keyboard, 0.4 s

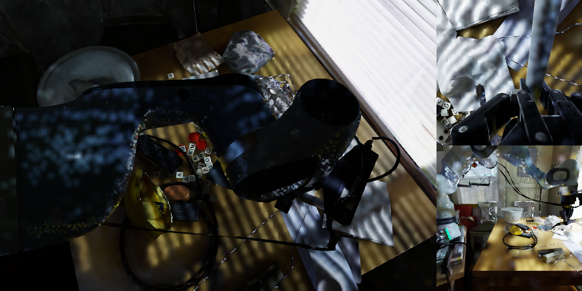R 154 606 190, 9 100 0, -51 5 -86, 19. Camera 749, 0 89 45, 100 1 0

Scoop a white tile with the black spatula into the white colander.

> d10 f2 s5 k3 l4 x19
